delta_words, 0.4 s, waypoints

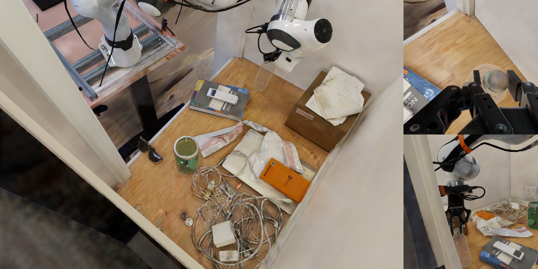R 298 820 783, -16 85 49, 95 1 30, 37. Camera 997, 2 88 47, 100 -2 0

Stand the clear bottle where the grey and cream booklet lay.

R right 1 up 3 away 1 tipaway 1 close 37
